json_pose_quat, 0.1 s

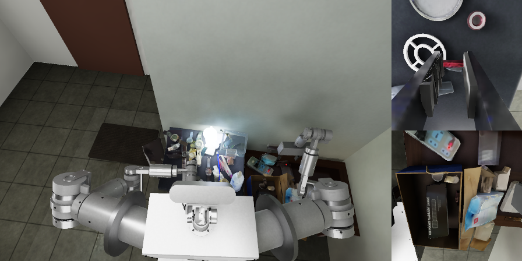R 414 -530 221, -2 -1 -100, -1 -100 1, 96. L 311 50 27, 0 0 -100, -99 12 0, 17. Camera -172 11 1486, 52 2 -86, 3 -100 0
{"right": {"position": [0.414, -0.530, 0.221], "rotation": [0.003, 1.000, -0.003, -0.008], "gripper": 0.096}, "left": {"position": [0.311, 0.050, 0.027], "rotation": [0.001, 0.663, -0.749, -0.001], "gripper": 0.017}}

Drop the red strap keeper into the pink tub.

{"left": {"position": [0.311, 0.041, 0.046], "rotation": [0.005, 0.679, -0.734, 0.011], "gripper": 0.012}}
